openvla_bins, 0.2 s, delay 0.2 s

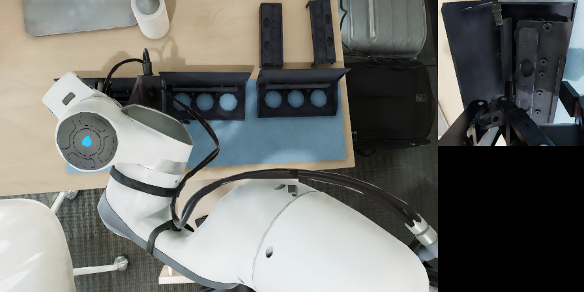R -230 -72 751, -22 -20 95, 0 98 21, 56. Camera 793, 4 -7 -100

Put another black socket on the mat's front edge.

138 142 106 126 130 131 164
